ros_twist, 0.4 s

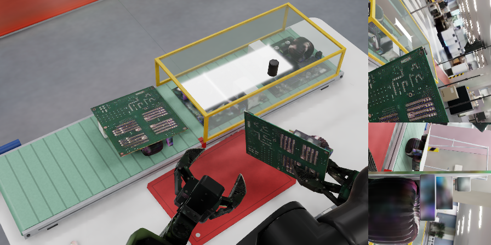R 337 -91 111, 91 41 -1, 41 -90 15, 24. L 390 89 191, 54 -83 -14, -81 -47 -34, 93. Camera -175 512 1128, 57 -32 -76, -49 -87 0

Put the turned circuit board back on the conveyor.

right_twist: {linear: {x: 0.002, y: -0.002, z: 0.000}, angular: {x: -1.71, y: -0.70, z: 0.01}}
right_gripper: {position: 0.000}
left_twist: {linear: {x: 0.000, y: 0.000, z: 0.000}, angular: {x: 0.00, y: 0.00, z: 0.00}}
left_gripper: {position: 0.093}
